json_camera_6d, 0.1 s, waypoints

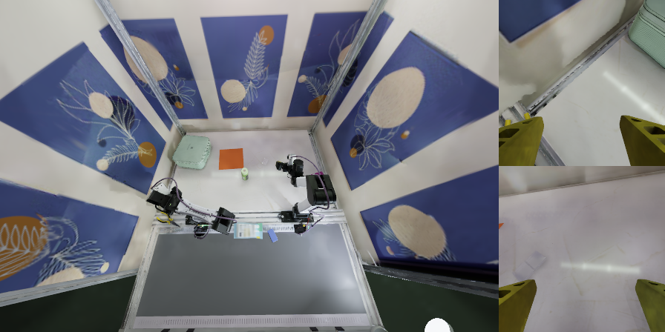R 258 -30 1032, -24 -51 83, 97 -7 23, 93. L -482 172 837, -52 -10 85, 69 -63 35, 68. Camera 942, -2 -50 -86
{"right": {"position": [0.258, -0.030, 1.032], "rotation": [0.058, -0.859, -0.509, 0.969, -0.074, 0.235], "gripper": 0.093}, "left": {"position": [-0.482, 0.172, 0.837], "rotation": [-0.502, -0.769, -0.395, 0.691, -0.631, 0.352], "gripper": 0.068}}

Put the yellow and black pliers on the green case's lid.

{"right": {"position": [0.258, -0.030, 1.032], "rotation": [0.058, -0.859, -0.509, 0.969, -0.074, 0.235], "gripper": 0.093}, "left": {"position": [-0.482, 0.213, 0.821], "rotation": [-0.498, -0.779, -0.381, 0.705, -0.620, 0.345], "gripper": 0.068}}
